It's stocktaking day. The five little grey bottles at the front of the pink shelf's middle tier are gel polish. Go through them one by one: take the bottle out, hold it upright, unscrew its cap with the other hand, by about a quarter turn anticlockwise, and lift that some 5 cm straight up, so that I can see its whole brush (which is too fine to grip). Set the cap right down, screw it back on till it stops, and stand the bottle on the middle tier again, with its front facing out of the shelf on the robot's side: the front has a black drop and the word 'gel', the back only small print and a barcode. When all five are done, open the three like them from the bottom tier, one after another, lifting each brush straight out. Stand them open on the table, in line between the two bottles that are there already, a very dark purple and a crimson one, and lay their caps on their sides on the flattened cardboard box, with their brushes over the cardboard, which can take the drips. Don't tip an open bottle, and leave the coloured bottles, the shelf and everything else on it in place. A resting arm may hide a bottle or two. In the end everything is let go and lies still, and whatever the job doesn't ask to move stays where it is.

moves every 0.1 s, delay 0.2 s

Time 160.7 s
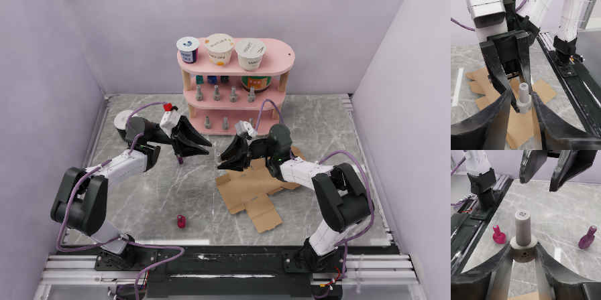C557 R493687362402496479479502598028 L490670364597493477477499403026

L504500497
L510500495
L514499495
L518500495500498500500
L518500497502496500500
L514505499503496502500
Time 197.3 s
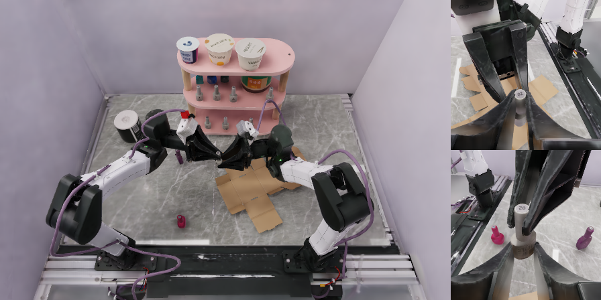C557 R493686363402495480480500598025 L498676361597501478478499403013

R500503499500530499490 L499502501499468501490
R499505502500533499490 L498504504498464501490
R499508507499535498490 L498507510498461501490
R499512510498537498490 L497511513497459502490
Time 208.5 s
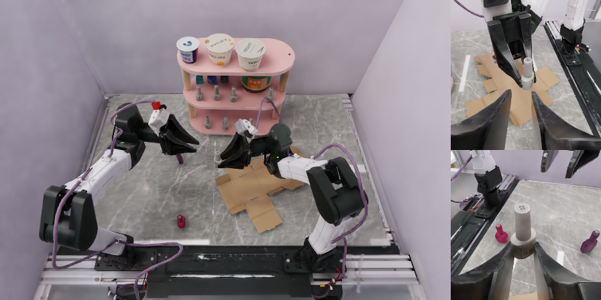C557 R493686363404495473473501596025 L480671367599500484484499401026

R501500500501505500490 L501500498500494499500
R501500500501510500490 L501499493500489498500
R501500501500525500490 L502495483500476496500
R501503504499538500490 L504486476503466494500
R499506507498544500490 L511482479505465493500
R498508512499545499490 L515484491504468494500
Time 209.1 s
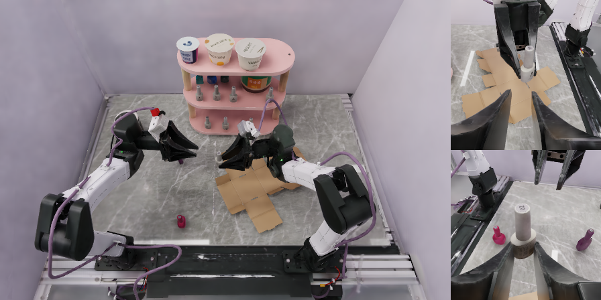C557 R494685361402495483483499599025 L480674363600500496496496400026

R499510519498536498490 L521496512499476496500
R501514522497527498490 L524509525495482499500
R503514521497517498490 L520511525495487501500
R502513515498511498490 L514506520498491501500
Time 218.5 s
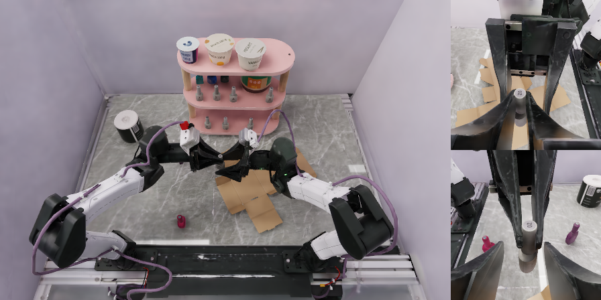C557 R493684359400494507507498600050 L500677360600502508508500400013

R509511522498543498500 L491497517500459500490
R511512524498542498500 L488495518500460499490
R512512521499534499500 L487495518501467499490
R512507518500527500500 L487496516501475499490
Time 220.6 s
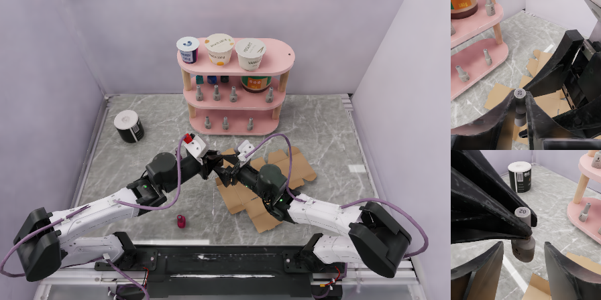C557 R495687364422496563563498578051 L497677364578504562562501422013

R499500499500500499461
R500500500500500499477
R500500500500500499477 L500500500500500500514
R499500500499500499477 L500500500500500500514
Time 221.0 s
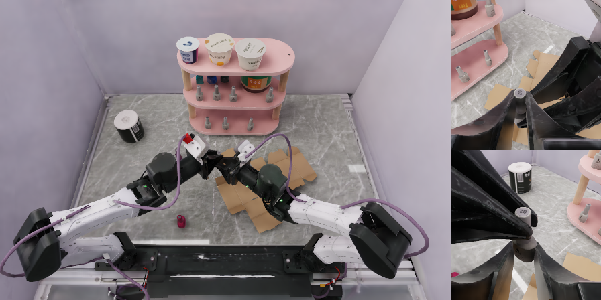C557 R495687364422496563563498578025 L497677364578503562562501421013

L495498496500500500513
L490498492
R500496502 L477495482
R502493504 L467496474
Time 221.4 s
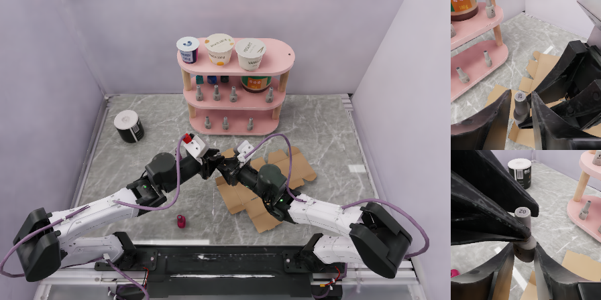C557 R495688364422498563563498578025 L497677364578502562562501421026

R512491519501504502490 L464500471498500503500
R522489532501507502490 L465504473496500505500
R535486552502511503490 L478514483495500507500
R541483562502512503490 L489523492493500509500
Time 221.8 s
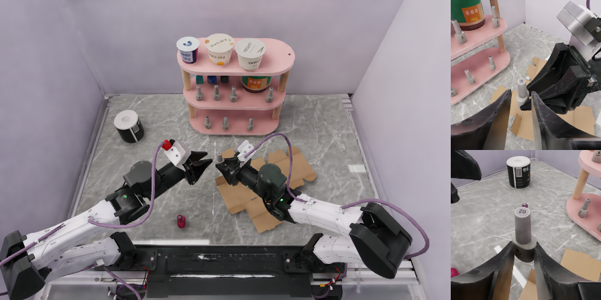C557 R497689366424499564564498576025 L487668356578494562562501422026

R541482568502511503490 L497528499493499509500
R540484569501510502490 L500527501493499509500
R539486567501509502490 L501522502494499507500
R539485567501509503490 L501517501495500506500
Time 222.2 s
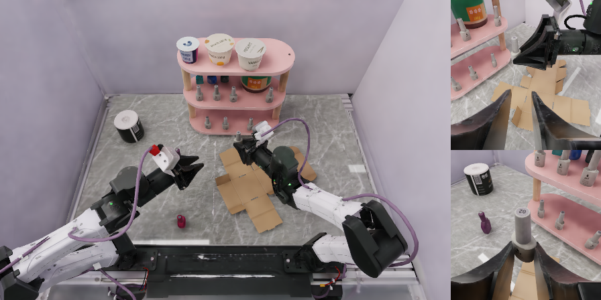C557 R511686383435498576576498565025 L482667353578495562562501422026

R538486567501509503490 L501514501496500505500
R536488568501510503490 L501514501496500504500
R521491565501507503490 L502511501497500504500
R506495561501504502490 L502508501498500503500
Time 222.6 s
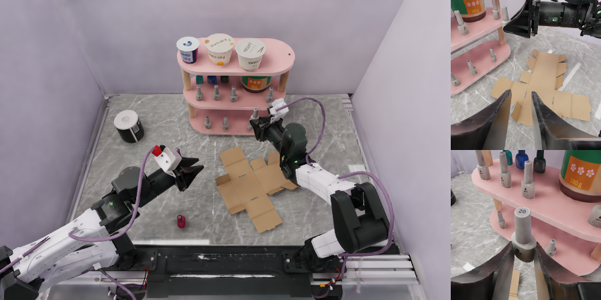C557 R526683404447498585585498553025 L482670352579498562562501421026

R489500556 L501505501
R480503553
R482506541 L500498500
R483509529 L500497500
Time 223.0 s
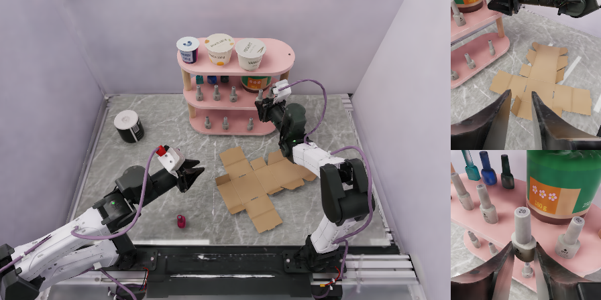C557 R531682425454497589589497546025 L483673353579504562562501421026

R489513515 L500497500
R494515510 L500497500
R496512507 L500497500
R497509506502501503490 L499497500
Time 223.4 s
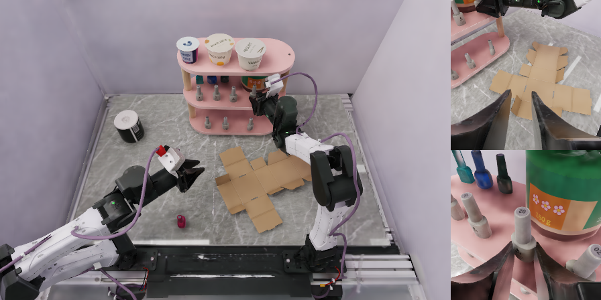C557 R527686433453498588588498547025 L483673353579504562562501421026

R498504505502501503490 L499497500
R498503504502501503490 L499497500
R498504503 L500497500
R498504503 L499497500
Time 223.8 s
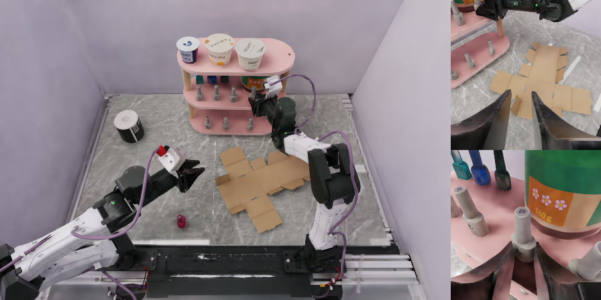C557 R527688434453498588588498547025 L483673352579504562562501421026

R497505503 L500497500
R497506503 L500498500
R498505502 L500498500
R499504501 L500498500
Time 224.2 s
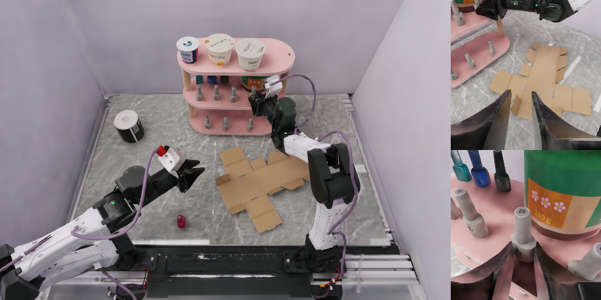C557 R527687434453497588588498547025 L483673353578504562562501421026

L500498500
L500498500
R500502499 L500498500
R500503499
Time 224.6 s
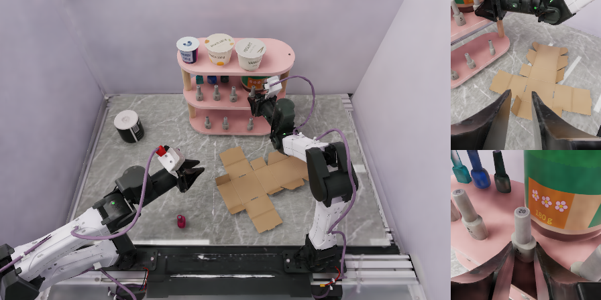C557 R526688435454496588589499546025 L483673353578504562562501421026

R500503499
R500503499
R500502500
hold
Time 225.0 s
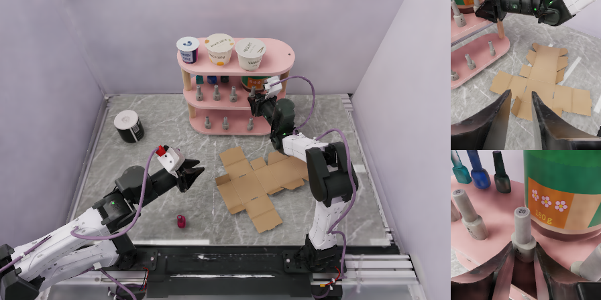C557 R526688435454496589589500546025 L483673353578503562562501421026

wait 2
R500499500500500499519
R500496500500500499519
R500496500500500499518
R500496500
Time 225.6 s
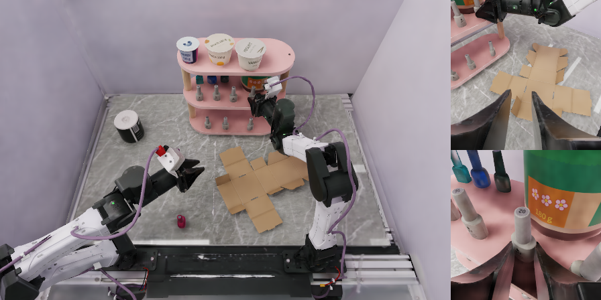C557 R526688435454496589589500546033 L483673353578503562562501421026

R500490500
R500484500
R504481492
R509476485
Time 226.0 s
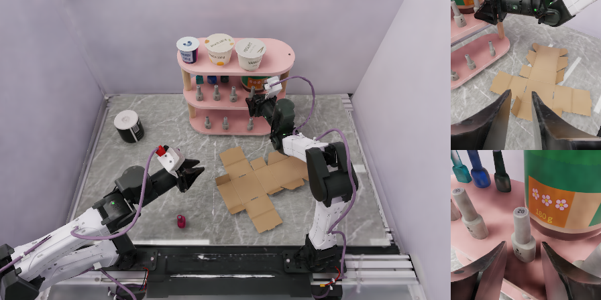C557 R526689435454496589589500546043 L483673353578503562562501421026

R514474465
R520478447501502500500
R503496446500506499500
R484508456499510499500
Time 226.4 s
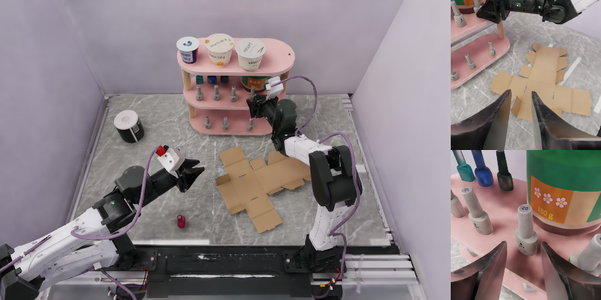C557 R527687429454498589589500546043 L483673353578503562562501421026

R458525474498513498500
R445540485496516498500
R446544495496521498500
R450548501496524497500
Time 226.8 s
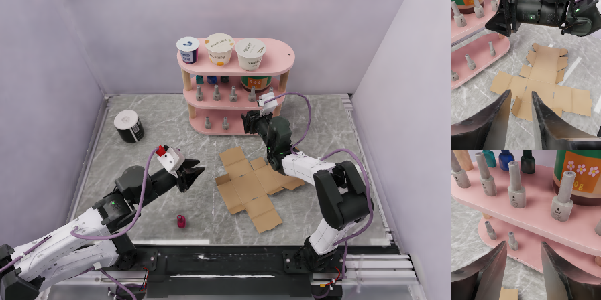C557 R521688415456499590590500544043 L483673353578503562562501421026

R451537505498526499489
R450524507501526501489
R460513512502524503491
R470513515501521504500
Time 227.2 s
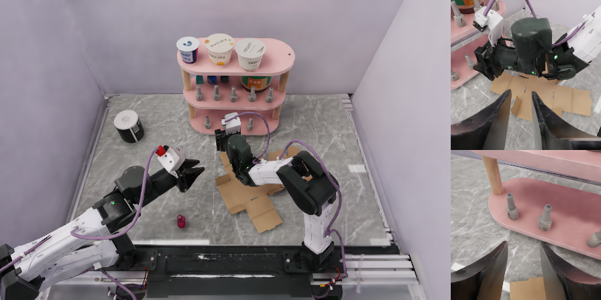C557 R496710409470511595595495530037 L483673353578503562562501421026

R490508522501516503500
R500506526500511502500
R506504522499507500500
R507501518499505500500
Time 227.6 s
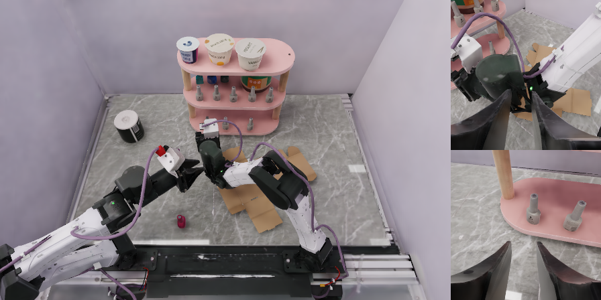C557 R483715411484508598599497516032 L483673353578503562562501421026

R507500513499504500500
R506500509499503500500
R504500508
R504501508
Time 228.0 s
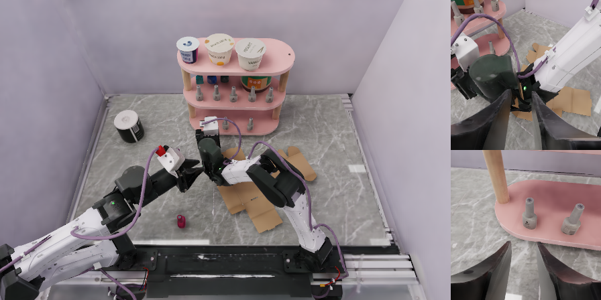C557 R484716414487507599599498513032 L483673353578503562562501421026

R504501508
R504501507
R504501505
R502501502
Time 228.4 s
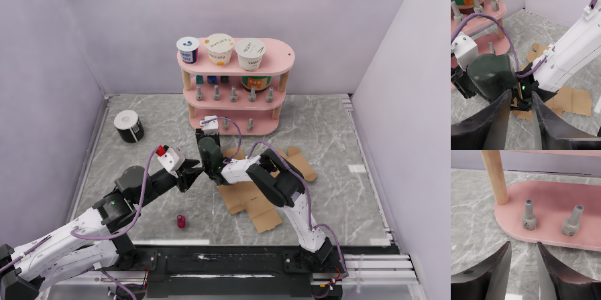C557 R484715415488508599599498512032 L483673353578503562562501421026

hold
hold
hold
hold
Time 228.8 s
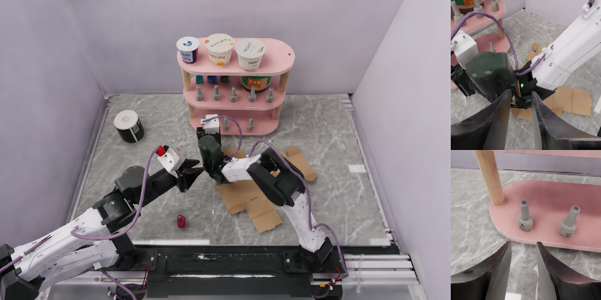C557 R485716416490509599599497511032 L483673353578503562562501421026

R498499505
R497499510502500501500
R495501523503500501500
R495503534505500501500
R496506542506499500500
